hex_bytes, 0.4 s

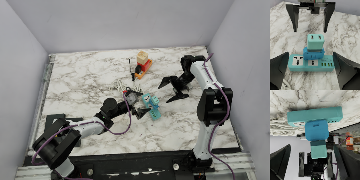R 154 776 369, -49 84 -23, 42 0 -91, 89. L 40 740 312, 91 3 41, 41 -3 -91, 88. Camera 889, -1 89 45, 100 1 0

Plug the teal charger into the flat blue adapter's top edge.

done
